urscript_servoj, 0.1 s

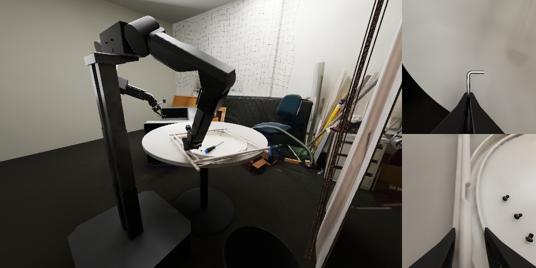R joints -30 58 105 -91 -35 0 -14, 196 -229 42, 27 69 -67, 92 -39 -3, 37. L joints 22 -60 -53 95 56 -4 -38, 387 308 147, 40 -29 -87, -58 -81 0, 3. Camera -384 -854 409, 71 63 -31, 67 -75 0
servoj([-0.5196, 1.0200, 1.8258, -1.5843, -0.6132, -0.0004, -0.2527]) # right
rq_move(161) # right
servoj([0.3796, -1.0472, -0.9313, 1.6559, 0.9734, -0.0679, -0.6623]) # left
rq_move(247) # left

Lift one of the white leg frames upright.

servoj([-0.5216, 1.0212, 1.8307, -1.5828, -0.6083, 0.0056, -0.2496]) # right
rq_move(158) # right
rq_move(255) # left
